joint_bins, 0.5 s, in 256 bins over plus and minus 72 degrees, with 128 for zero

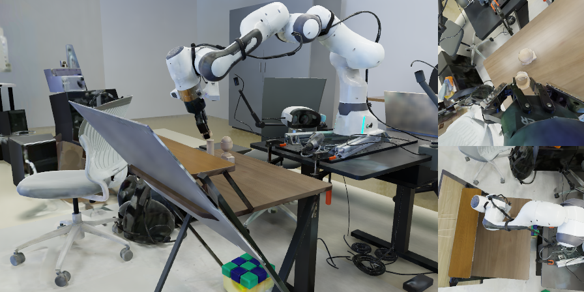R joints -5 57 -6 -63 -7 96 23, 638 -158 119, -44 -13 -89, 44 83 -34, 41. Camera 1327 1075 391, -50 -83 -22, -86 52 0

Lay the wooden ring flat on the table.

119 124 136 101 137 186 112 1
